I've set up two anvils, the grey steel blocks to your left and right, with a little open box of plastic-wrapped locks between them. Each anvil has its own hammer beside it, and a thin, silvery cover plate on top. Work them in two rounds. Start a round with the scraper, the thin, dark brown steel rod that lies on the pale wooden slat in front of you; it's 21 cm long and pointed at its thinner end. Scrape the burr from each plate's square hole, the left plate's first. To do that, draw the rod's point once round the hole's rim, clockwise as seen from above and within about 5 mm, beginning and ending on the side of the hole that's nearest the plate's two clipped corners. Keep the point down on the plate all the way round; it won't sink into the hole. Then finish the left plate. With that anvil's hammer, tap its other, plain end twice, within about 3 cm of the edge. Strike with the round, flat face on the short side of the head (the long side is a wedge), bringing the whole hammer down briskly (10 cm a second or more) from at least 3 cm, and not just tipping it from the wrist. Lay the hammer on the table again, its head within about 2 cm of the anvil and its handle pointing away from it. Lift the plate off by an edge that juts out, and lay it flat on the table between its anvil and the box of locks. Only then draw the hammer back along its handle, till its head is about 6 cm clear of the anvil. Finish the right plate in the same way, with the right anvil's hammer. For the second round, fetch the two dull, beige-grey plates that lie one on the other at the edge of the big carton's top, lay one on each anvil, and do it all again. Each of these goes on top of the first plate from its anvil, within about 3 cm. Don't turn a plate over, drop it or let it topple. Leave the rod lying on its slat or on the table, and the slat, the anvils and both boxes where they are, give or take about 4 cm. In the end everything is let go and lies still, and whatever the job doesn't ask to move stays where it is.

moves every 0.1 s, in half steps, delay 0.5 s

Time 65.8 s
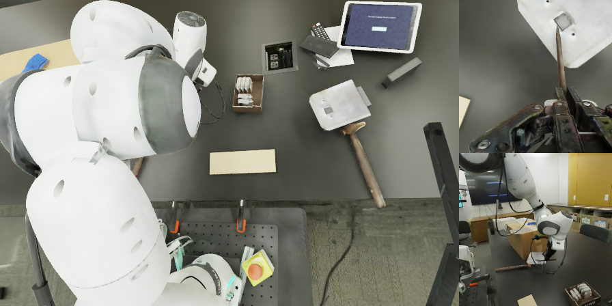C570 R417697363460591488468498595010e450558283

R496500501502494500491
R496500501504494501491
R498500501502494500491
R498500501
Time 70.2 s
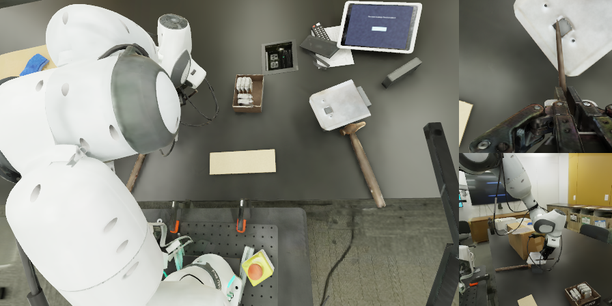C570 R412698362467594489472501596010e445557282

R498500501499504498491
R498502501499504498491
R496502501499504498491
R496502501499504498491
R496502501499504498491
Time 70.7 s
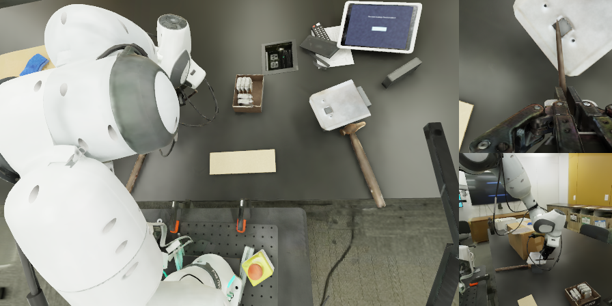C570 R412697362468594490473501596010e444556282

R496502499499504498491
hold
R496500499499504498491
hold
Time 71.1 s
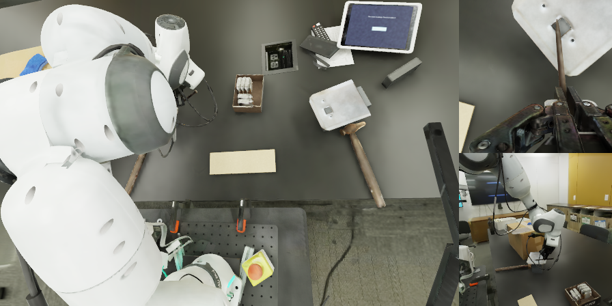C570 R412697362469594490475502597010e444556282

R498500500499506498491
hold
hold
R500500500500504498491
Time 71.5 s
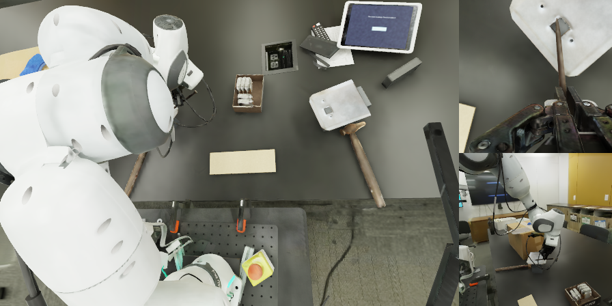C570 R412698362470595490477503597010e443556282

hold
R502500500500504498491
R504500501500504498491
R504500501499504498491
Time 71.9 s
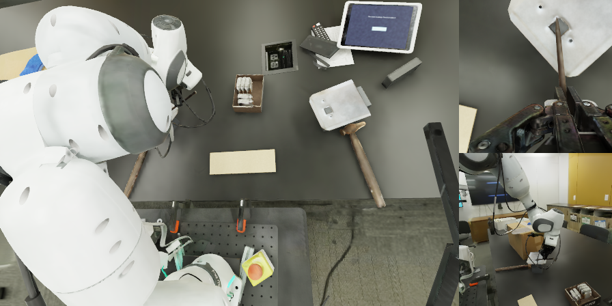C570 R411698362471595490479504598010e442556282

R506500501499504498491
R505500503
R505500503500504498491
R505500503
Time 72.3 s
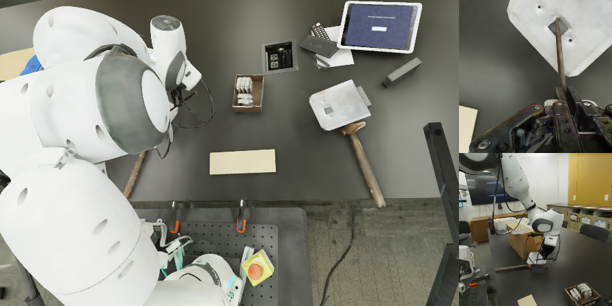C570 R411698362471595490481504598010e442556282

R506500501500504498491
R506500501
R506500501499504498491
R504500501
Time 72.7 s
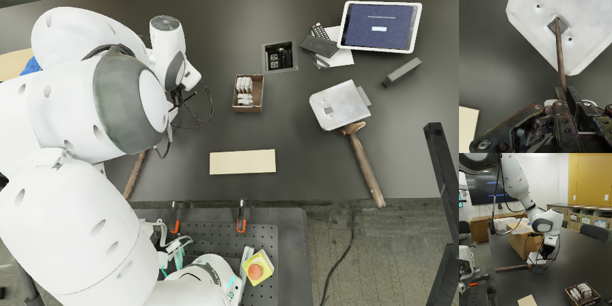C570 R412698362472595491483505598010e441556281

R504500501501504496491
hold
R504498499500504498491
hold
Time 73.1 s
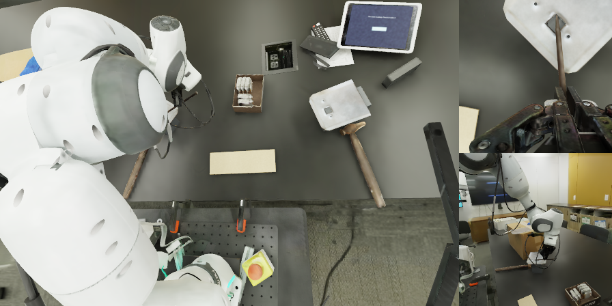C570 R412698362473596491485505599010e441556281

R504500499499504498491
hold
R502500499499504498491
R502500500
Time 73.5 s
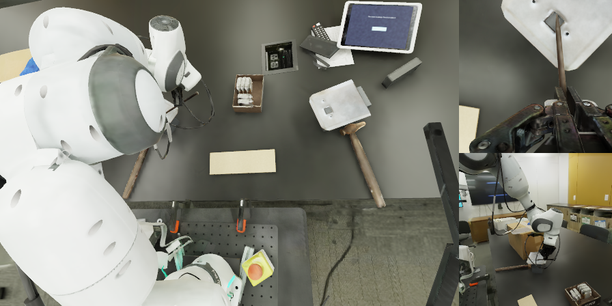C570 R413698362474596492486505599010e441556281

R504500499500504498491
hold
R504500499500504498491
R504498501
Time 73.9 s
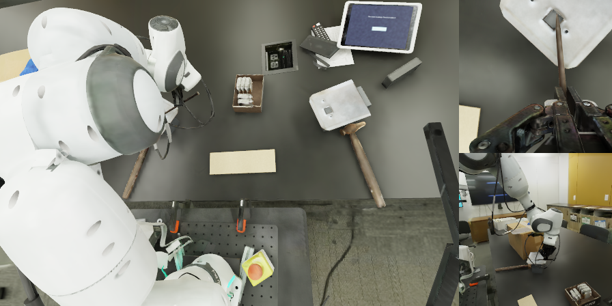C570 R413698362475596492488505599010e440555281

R504498501499504498491
hold
R502500500500504498491
R502500500
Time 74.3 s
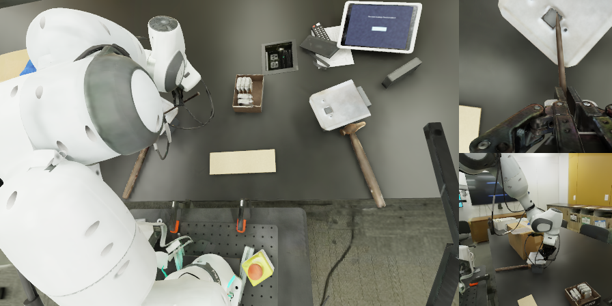C570 R414698362475597492490505599010e440555281

R502500500500504498491
R502500500
R502500499501504496491
R504500499
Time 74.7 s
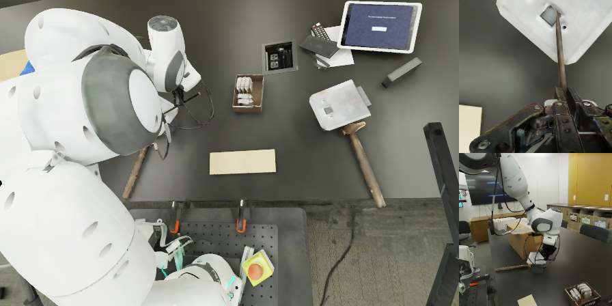C570 R414698363476597493492506600010e440555281

hold
R504500501
R506502501
R506502501500498498491
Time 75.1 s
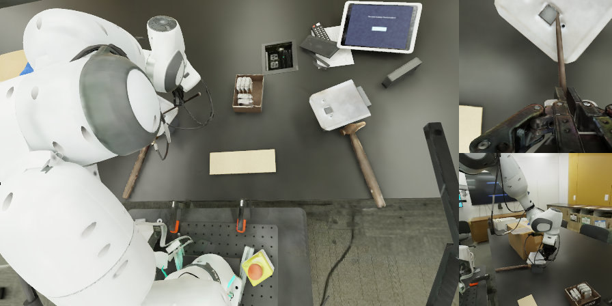C570 R415698363477597493494506600010e439555281

R506502501
hold
R504502499500496498491
R504502499
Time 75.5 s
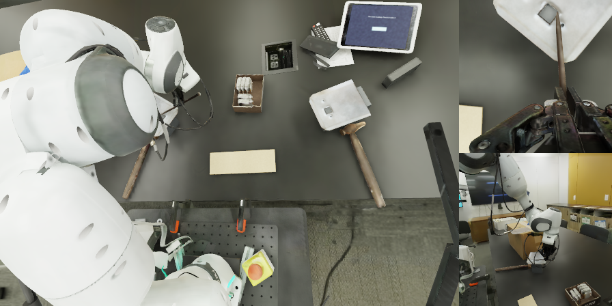C570 R415698363478597494494505600010e439555280

R506502500500496498491
R506502500500494498491
R506502500500494498491
R506502500502494499491
